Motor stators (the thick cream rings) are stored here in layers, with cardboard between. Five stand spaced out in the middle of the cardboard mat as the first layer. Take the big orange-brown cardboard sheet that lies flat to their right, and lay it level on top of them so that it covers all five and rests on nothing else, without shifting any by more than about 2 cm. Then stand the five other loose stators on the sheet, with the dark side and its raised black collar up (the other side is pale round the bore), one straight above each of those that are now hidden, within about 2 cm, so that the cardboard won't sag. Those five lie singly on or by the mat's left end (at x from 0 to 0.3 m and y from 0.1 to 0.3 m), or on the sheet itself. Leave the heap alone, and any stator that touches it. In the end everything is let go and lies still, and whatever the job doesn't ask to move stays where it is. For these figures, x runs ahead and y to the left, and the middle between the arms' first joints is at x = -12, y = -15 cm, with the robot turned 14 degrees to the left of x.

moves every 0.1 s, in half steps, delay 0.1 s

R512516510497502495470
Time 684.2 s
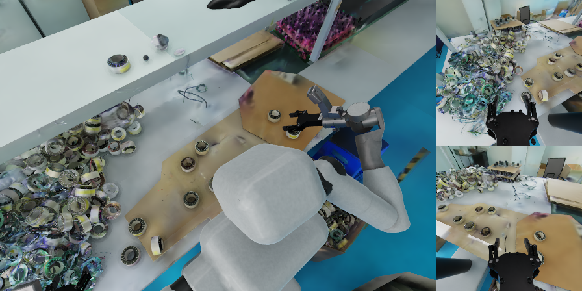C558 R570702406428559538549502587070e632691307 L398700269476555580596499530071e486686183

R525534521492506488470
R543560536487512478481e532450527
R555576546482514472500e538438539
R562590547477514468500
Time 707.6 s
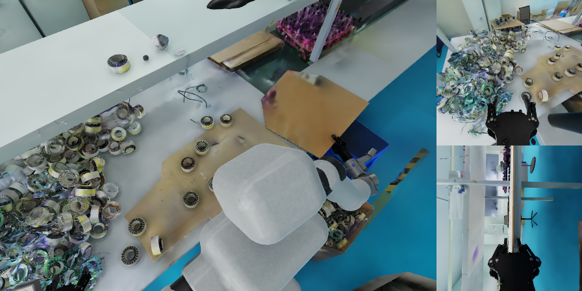C558 R644762429465500594500600500006e617710332 L398700269476555580596499530071e486686183

R500500500500500500494
hold
hold
hold
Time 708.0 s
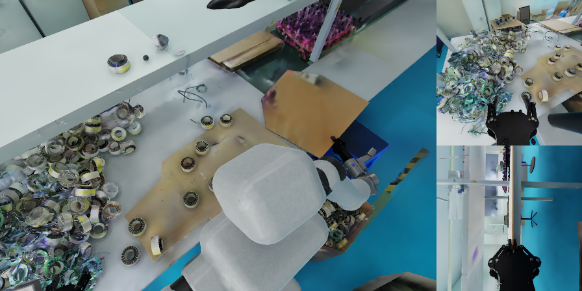C558 R644762429465500594500600500003e617711330 L398700269476555580596499530071e485686183

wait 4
R500472500 L509504523501504498500
R500444500 L517508548504506495500
R500416494 L530512585506512492500
R500408494 L539516609509514489500
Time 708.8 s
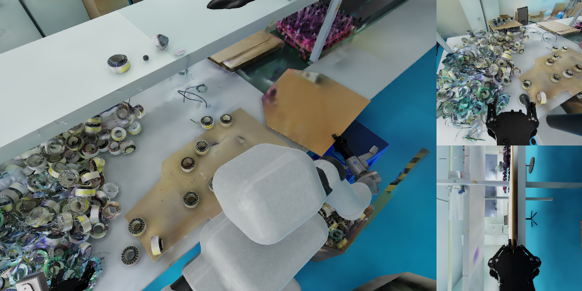C558 R644754430465502594500600498003e615712322 L401702278480554582596496526071e481688184

R485410477503492500497 L546516622510518488500
R470416461503486500497 L549516625510518488500
R451450438503476500497e525466430 L549518625509518489500
R438476422503470500497e543448429 L549518625509518489500
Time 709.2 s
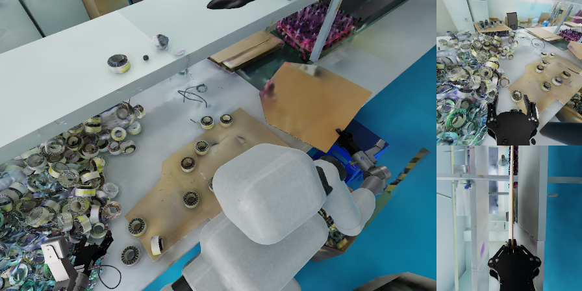C558 R640739424459499591499600501003e614713311 L408705299492550586598487517071e470692187

R428508411494466498497 L549516625510518488500
R430508412496466499497 L548516624509518486500e405510545
R427504413497466500497e538440458 L546518622509518489500e401504553
R425504411498466499497e538434461 L544520618508518491500
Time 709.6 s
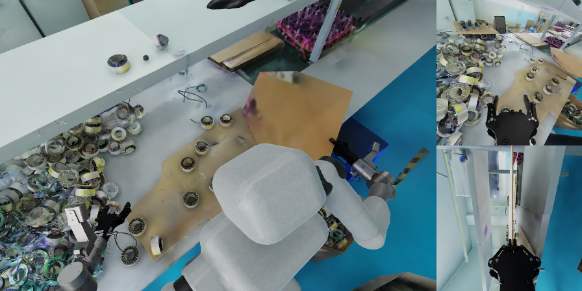C558 R624738405437499577500600502003e621702299 L419709327508544590597477503071e450696197

R418506411496466499497 L545522614505522491500
R416504414497468500497 L542522611504524493500
R413500417499472502497 L536530585495532503500
R412500421499474502497e516448469 L532538561487542513500
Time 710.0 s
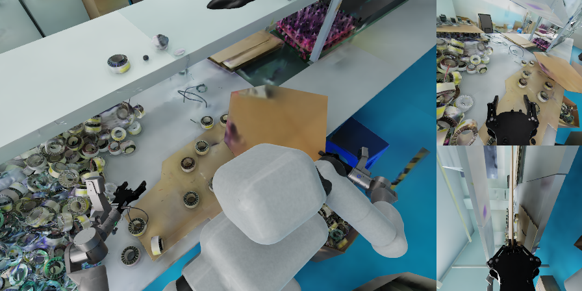C558 R607738388421500561501600500003e625692291 L428716348526543587595473484071e433696211

R407498424499476502497e514448470 L511540512477546525470
R402502423497476500497 L498538472473546532470
R401500428499480502497 L483532439469542537480
R401498435499484502497 L481530424469540537495
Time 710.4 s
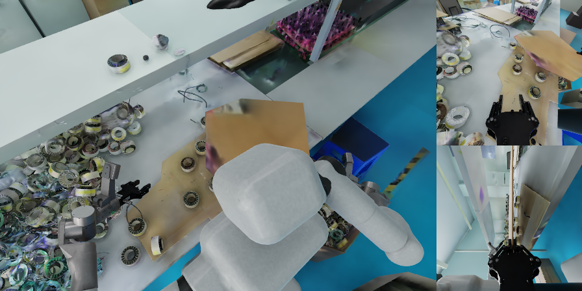C558 R588739373412501548501600500003e625685285 L430725343541565564589486457042e422688221

R397498440499486502497 L474528410469540540500
R396496444500488503497e486480470 L474528403469538540500
R393494447500490503497e488482474 L475530399469538540500
R392494446497490503497 L478534395469538540500
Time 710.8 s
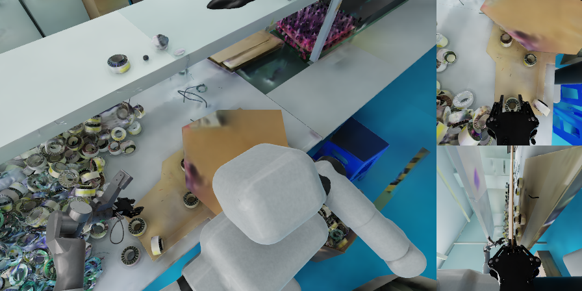C558 R567739362408501540502600500003e621683278 L425732323533588535575498434041e418677219

R393494447499490504497 L486554418476530532500
R393494450500490503497 L496572442482522521500
R408514460500492503497e496506499 L506564468489512509500e498492499
R425530468499494504497e506516515 L509548489496504502500e497494503
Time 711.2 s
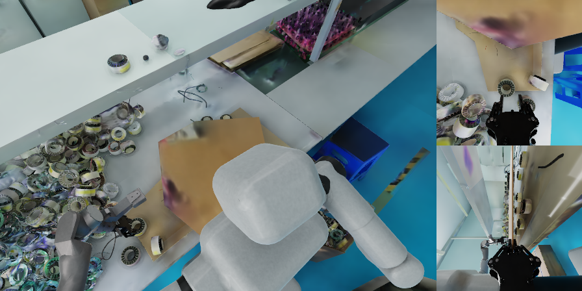C558 R546740352406501534501600501003e618683274 L423744310522596518564500423041e417673217

R456550478 L500520497
R479558490 L501506498
R493544499
R496528502e515516528
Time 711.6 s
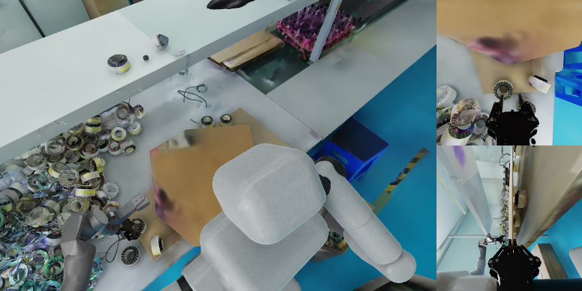C558 R541751349405501532501600499003e618687277 L423747310521596518563500423041e417672217

R497512500e518504523
R497506495 Le496490502
Le496490502
hold
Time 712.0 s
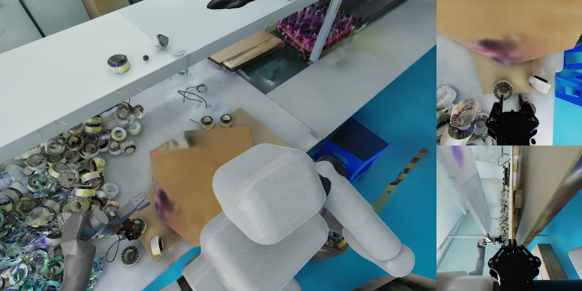C558 R541752349405500532500600500003e620689280 L423747310521596518564500423041e417671217

hold
hold
hold
hold
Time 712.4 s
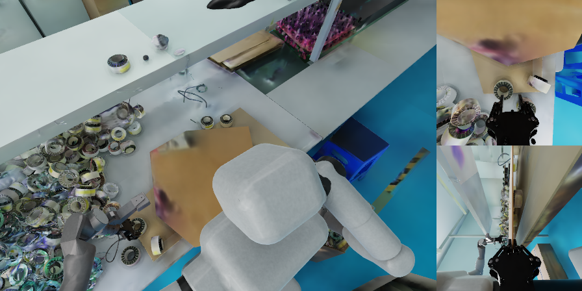C558 R541752349405500532500600500003e620689280 L423747310521596518563500423041e417671217

hold
R500500500500500500521 L502518501
R500500500500500500521 L506538502
R525498492500500500516 L508546499
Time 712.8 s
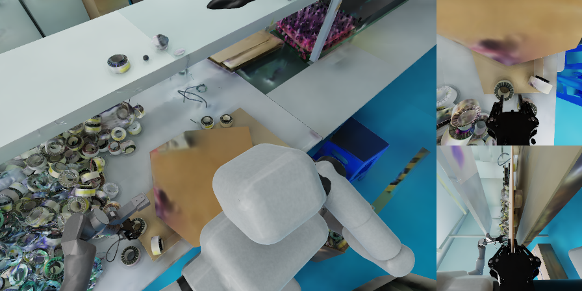C558 R540752349405500532500600500021e621688280 L423750311521596518564501423041e417672218

R550498484 L507540498
R564488480e532456509 L506536500
R561472480e533444504 L504534501
R537428484500500497517 L504522498498500499460
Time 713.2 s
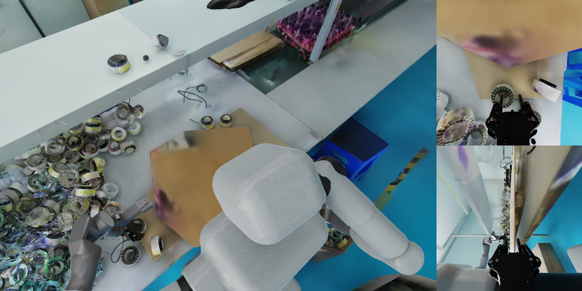C558 R551748346405499532499600500023e624680280 L424757311521596518563501423041e417674219

R516390493501500498517 L501510498498500499460
R497380516506500492510 L500504500500500500474
R486388535510500485500 L500504500500500500483e495490503
R465426570519498474500e474486468 L500504500500500500483e495488503
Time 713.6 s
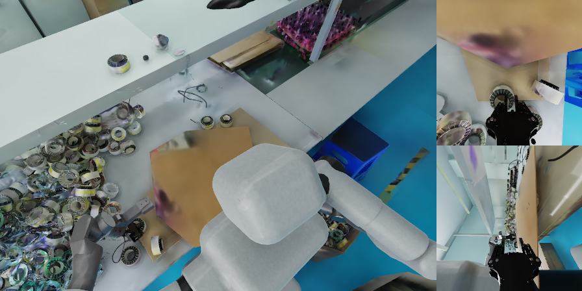C558 R551726350406503533504600503039e625669276 L424757311522596518564500423018e417674220

R449466595525498467500e473550483 L500504500499500502483
R441482617534500466500
R438490618534500466500
R436492616534498466500
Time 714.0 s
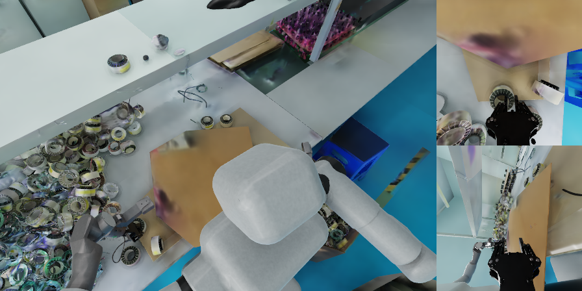C558 R540725371409523535531593521039e624677279 L424757311521596518564500423018e416673220

R436492616534496466500
R438494618531496463500
R438494618529496462500e493604633
R438492620526496462500e485592652
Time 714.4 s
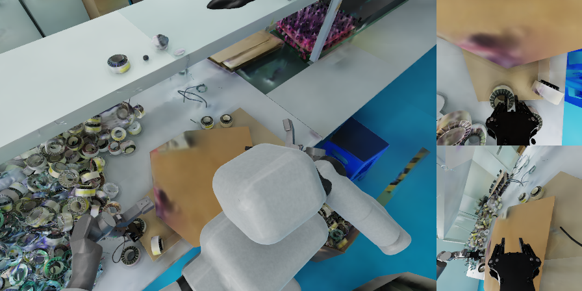C558 R529727394418541539556574538039e625696300 L424757311521596518564500423018e416673220

R443494624523498460500
R447498623520498457500
R453498622517498454500 Le496490502
R462500614512500455500 Le496488502
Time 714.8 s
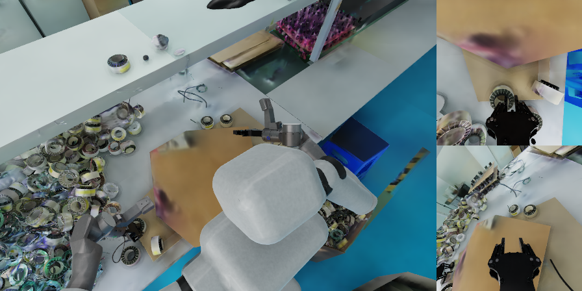C558 R520730418435561545576546546039e619707333 L424757311521596518564500423018e416673220

R470498608508502457500
R480502598501504459500
R487500593498506459500e433458627
R495502587492508460500e426450616
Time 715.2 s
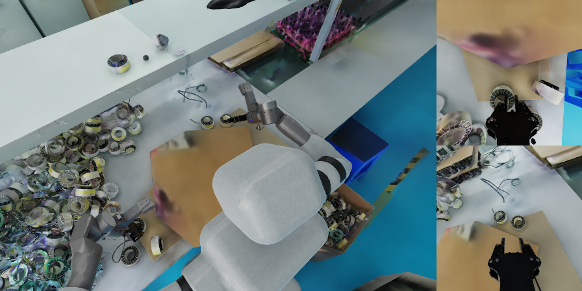C558 R517734437459579546588520544039e606704361 L424758311521596517564500423018e416672220

R506506586489510457500
R501530571492508470500
R491556555493506481500e441482539
R494562529493504489500e477480525
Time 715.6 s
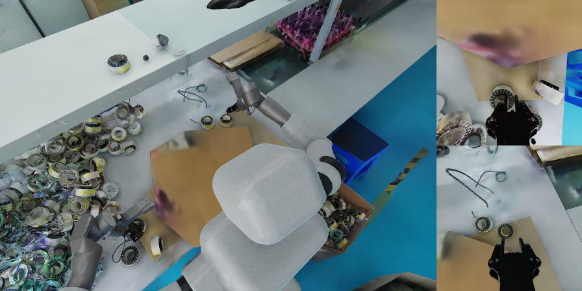C558 R518742451482589541593501538039e593699376 L424758311521596517564500423018e416672220

R499542517
R501518508
R502508501
hold
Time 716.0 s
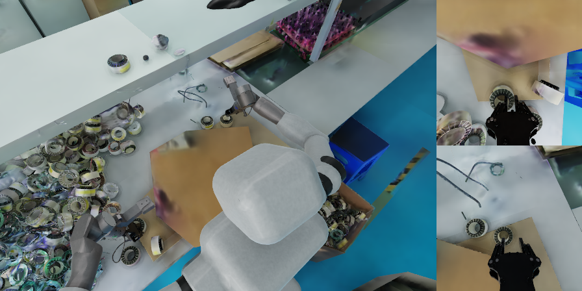C558 R518747453484590541593500537039e590697378 L424758311521596517564500423018e416671220

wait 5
R499518502 L501474498
R498536506 L501446498
R499544504 L500402506
R499538504e504488508 L501376508
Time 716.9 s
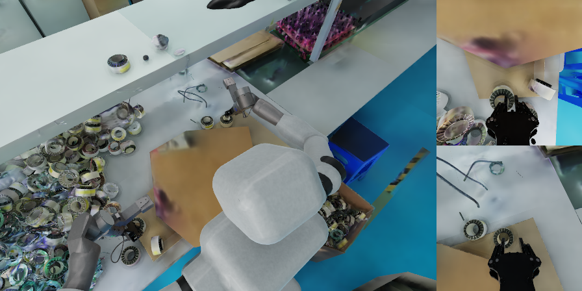C558 R517752455484590541593500537039e590697378 L426748310522596516564498423018e415670220

R497532503e504484511 L540398533504510501490
R504526508 L582432555504518501490
R502514507500500500461 L614468567503524500490
R500504503500500500461 L620488569502524501490
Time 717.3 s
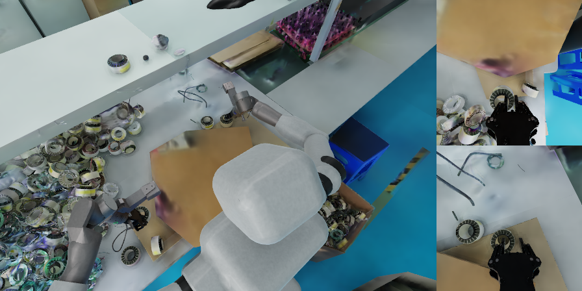C558 R517758455483590540593500537026e590696378 L439733319523596515556500417018e413670229

R500500500501500498474 L627498567500526500490
R500500500500500500482 L627498567501526498490
R500500500500500500482e505486509 L621508565500524500490
R500500500500500500482e507482511 L618520562500524500490e513510628
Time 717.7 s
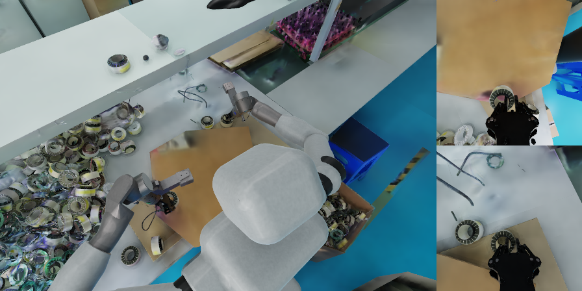C558 R517758455484590541593500537019e590696379 L464734332525596511542500409018e411676250

L580548541500516500490e514510582
L539570522500508503490
L515562504
L510544498
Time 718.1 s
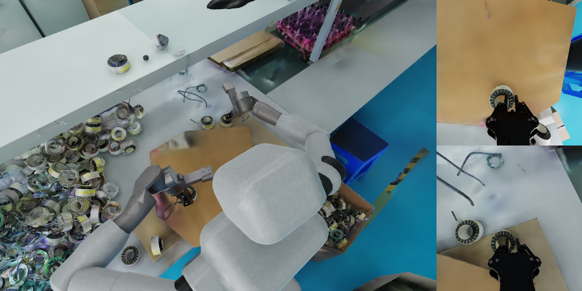C558 R517758455484590541593500537019e591695380 L475744338525596510534500406018e413679264

L501520498e499492502
L501506498e496486502
hold
hold
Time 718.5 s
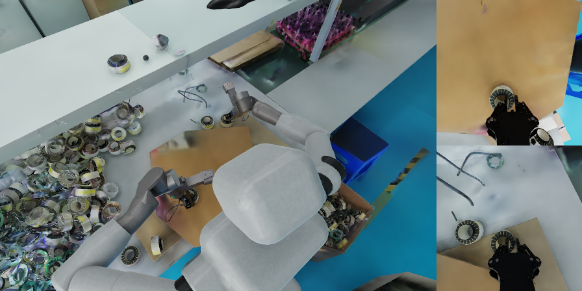C558 R517758455484590541593500537019e591694380 L475747338526596509534500406018e414679264

hold
R500476500 L499500502500500500523
R500450500 L499500502500500500523
R495406503 L496472499500500500519
R490380502 L493442496e486446501
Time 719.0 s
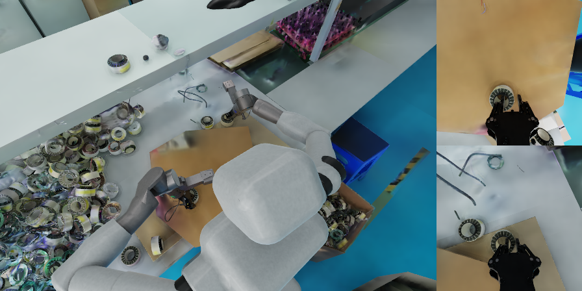C558 R518752454485591539593500537019e591693381 L475746338526596509534500406038e413678264

R463390472503488503490 L477430484503520503523e478420486
R439412441503478503490e503466518 L456436468505540507522
R423454417503472503490e501474514 L450466453504552508514
R423478412504472501490 L450492450505560509500
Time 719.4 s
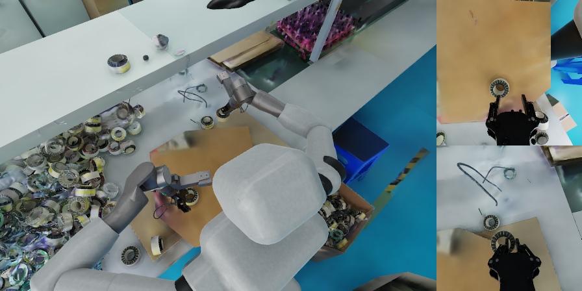C558 R508733443479590538588500548019e591688383 L469733332525597505509503400061e410665259

R419494401502470501490 L455504444504564508500e492456460
R415494400502468501490 L456504447504562508500e495456462
R421510405500470500490e471498510 L453502447504562508500
R424526410500472500490e470498508 L456502447504564508500
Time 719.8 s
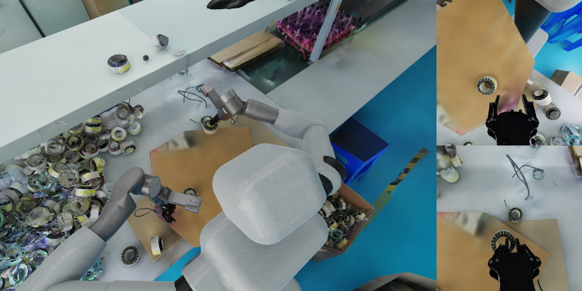C558 R491735423472590532576501565019e587689384 L460734321520598497461505408062e408657251

R453546445503484500490 L457504448504564508500
R472560471502492501490 L457504448504564508500e501466467
R493554489e503502497 L457502446502564510500e502472463
R500538494e505492504 L455502444504564508500
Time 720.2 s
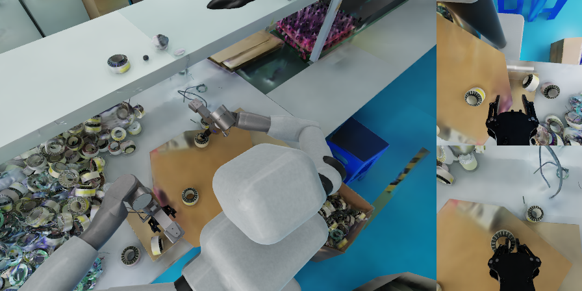C558 R485745414469590530570500572019e584691384 L451735310511599492422504438062e408653244

R502512507 L457510446504562508500
R499500504 L460516445502558507500
R500498503 L475524458500540503500
R500498503 L489532473500520500500
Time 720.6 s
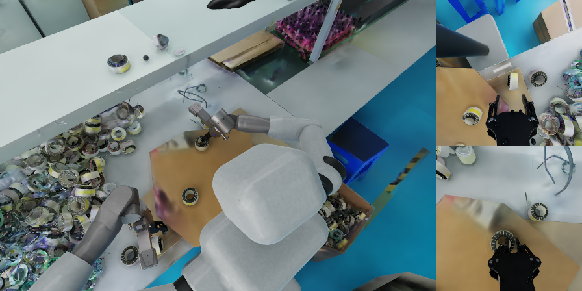C558 R485747415469590530570500572019e584689384 L443737301502600492403500474062e409653236

R500498503e502486507 L500522484498508499500e502492494
R500498503e502486507 L504508493e500486500
hold
hold
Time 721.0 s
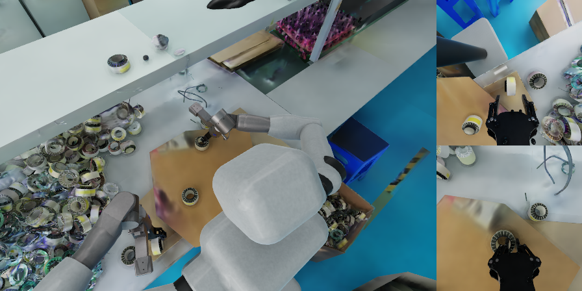C558 R485747415469590531570500571019e584688385 L443740299502600491403500478062e410653234

hold
hold
hold
R497498500499500502522 L500520500
R497498500499500502522 L503538500
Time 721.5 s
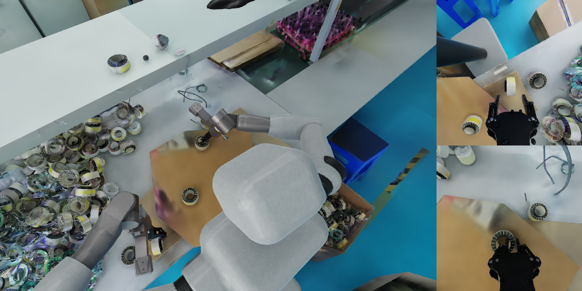C558 R485747415469590531570500572021e585688385 L442741299501600492403499478062e410654235

R505472497500500500518 L508542496498502499500
R509448492 L508538494
R512432523498506499500 L505534494e499496510
R516434553495512496500e496446523 L505532494e498492512
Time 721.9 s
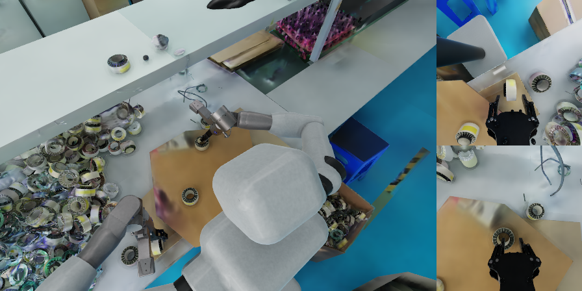C558 R487739415471591529571500570039e584684387 L443749299502600492402500479062e409656236

R518460596492520494500e479446525 L500518497500500500460
R520486626492524491500 L501506498500500500460
R518506628489524491500 L503502497500500500460
R515512619488524493500 L503502497498500499463
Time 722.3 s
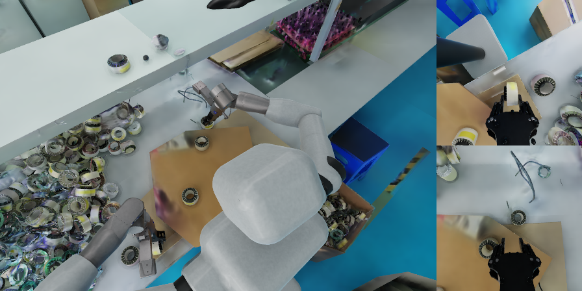C558 R491735437480594527581500559039e578677390 L443751299501600492402500479038e409655238

R508538593490518494500e437480510 L503502497498500499463e500484506
R500560565493512496500e442488504 L503502497498500499463e499482507
R503558537497506495500
R500544513
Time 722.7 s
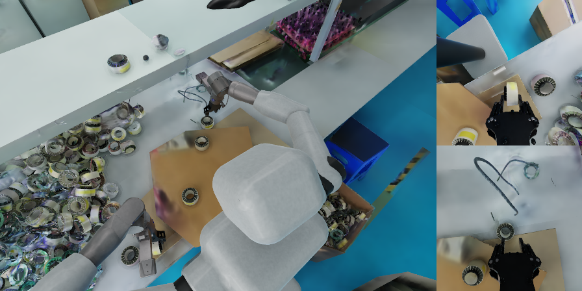C558 R492744452486596524586500551039e568676391 L443751299502600492402500479038e409653239

R497524500
R500512497
R500504497
R500504497
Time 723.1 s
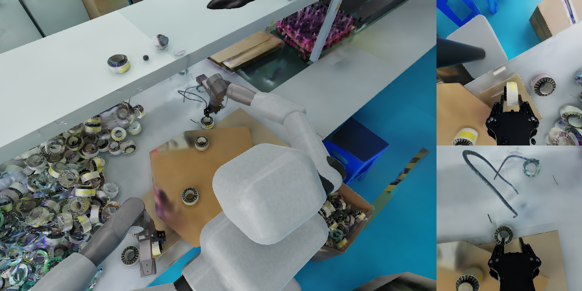C558 R492747452486596524586500551039e566676391 L443751299502600492402500479038e409653239

R500504497
R500504497
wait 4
R500518500
R502536501
R502542501
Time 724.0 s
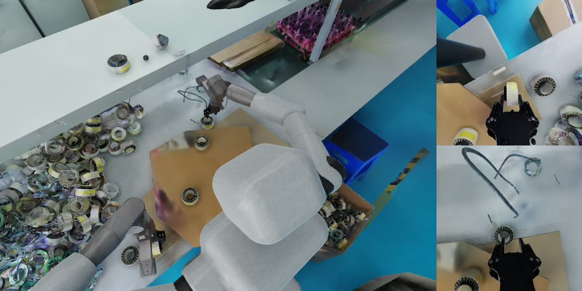C558 R492751452486596524586500551039e565677391 L443751299502600492402500479038e409653239

R500538503
R500532503
R500532503
R500520503500500500460e495490503
